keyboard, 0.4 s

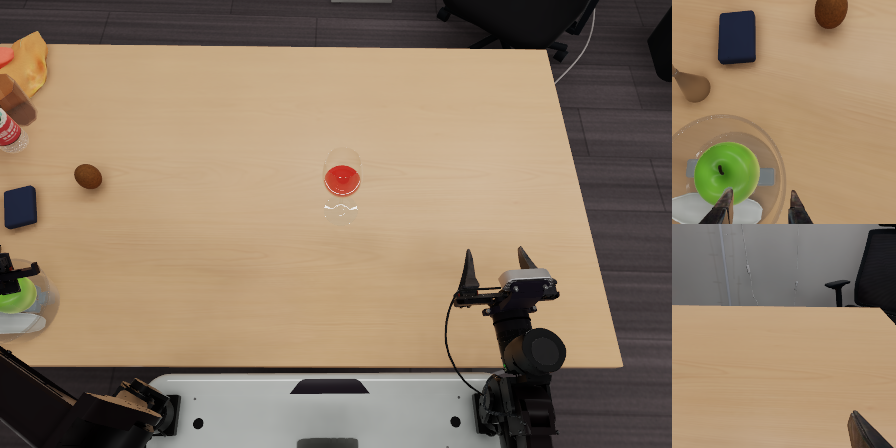R 288 744 270, -7 2 100, 100 3 7, 88. L -525 688 229, -25 76 60, 96 11 26, 26. Camera 904, 1 91 40, 100 -1 0

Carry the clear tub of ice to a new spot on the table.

L> a55 f20 s35 k13 e28 l2 x1
